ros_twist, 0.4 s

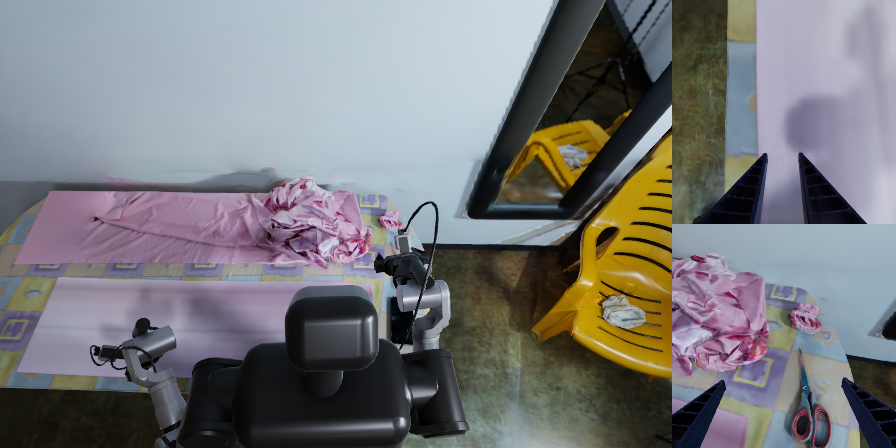R 446 -226 220, 81 11 -57, 14 -99 1, 103. L 177 603 57, 6 54 -84, 99 -10 1, 30. Camera -140 -39 1358, 52 0 -85, -4 -100 -2

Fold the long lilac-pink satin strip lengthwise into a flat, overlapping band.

right_twist: {linear: {x: 0.000, y: 0.000, z: 0.000}, angular: {x: 0.00, y: 0.00, z: 0.00}}
right_gripper: {position: 0.103}
left_twist: {linear: {x: -0.019, y: 0.020, z: -0.031}, angular: {x: -0.02, y: 0.00, z: 0.03}}
left_gripper: {position: 0.029}
